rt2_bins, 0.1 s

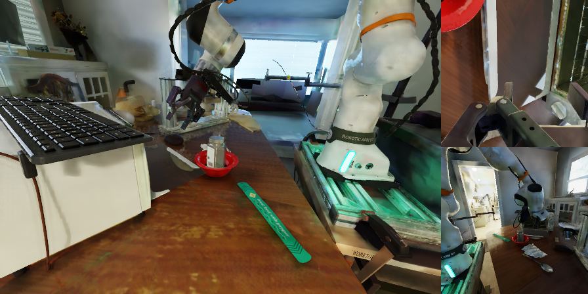R 565 124 149, 33 52 -79, 42 66 62, 65. Camera 296 646 322, 19 -89 -40, -97 -24 6

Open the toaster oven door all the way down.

1 128 128 128 128 128 128 72
